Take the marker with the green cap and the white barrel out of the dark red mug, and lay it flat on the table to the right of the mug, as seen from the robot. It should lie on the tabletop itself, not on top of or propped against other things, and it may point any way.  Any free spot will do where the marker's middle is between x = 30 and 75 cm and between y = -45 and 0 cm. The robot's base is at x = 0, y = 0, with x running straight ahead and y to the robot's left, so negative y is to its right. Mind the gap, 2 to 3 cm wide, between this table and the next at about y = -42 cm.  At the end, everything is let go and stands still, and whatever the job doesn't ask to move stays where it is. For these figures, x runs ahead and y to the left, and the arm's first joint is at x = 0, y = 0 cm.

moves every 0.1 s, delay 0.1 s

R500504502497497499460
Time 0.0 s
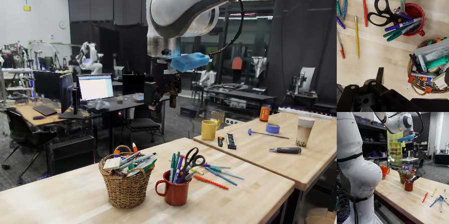C514 R500540400505599516443516420083e591462318

R500508503493493498460
R501514506488488496460
R500517509484485495466
R498518511481483494476
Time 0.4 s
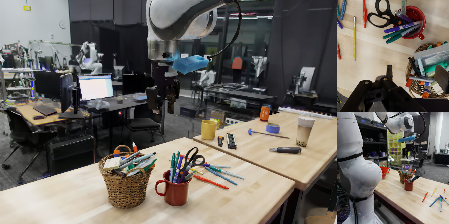C514 R501544401507599511448513415056e590462320

R495518513480481494486
R493518513479481494495
R493517514479481494500
R492516514479481494500
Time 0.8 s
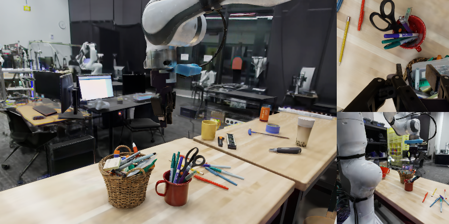C514 R502550404513599495464500407036e582463330

R492516515480481494500
R493516515480481494500
R493516515479481494500
R494515516479481494500
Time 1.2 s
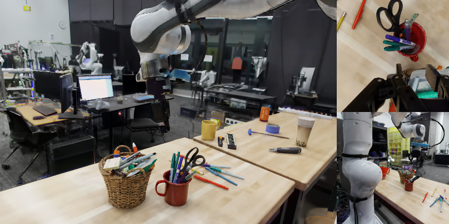C514 R502556406523595480482484403036e572467341

R493515517479481495500
R494516517479481495500
R494516517479482495500
R496516517479482494500
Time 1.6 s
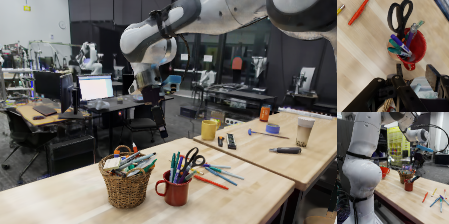C514 R502562409534588467498466406036e562474352

R497516518480482494500
R497511516486486496500
R497509514488487497500
R499506512489488497500
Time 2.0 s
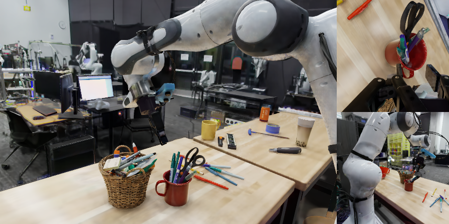C514 R502569412545579458510448415036e553485363

R500504510489488497500
R500502509492491498500
R500502508492492498500
R502502507492492498500
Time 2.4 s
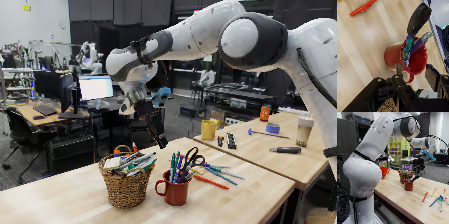C514 R502572413551574456516441421036e549491366

R503502506492492498500
R503502505493493498500
R503502504493493498500
R502499504495495499500
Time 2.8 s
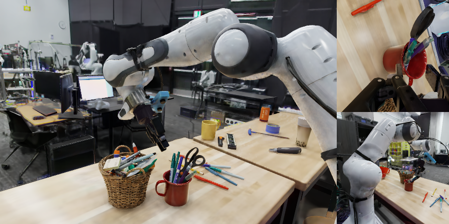C514 R503574413556569454520435427036e546495369

R501497504497496500500
R500495504
R501494504
R501494504
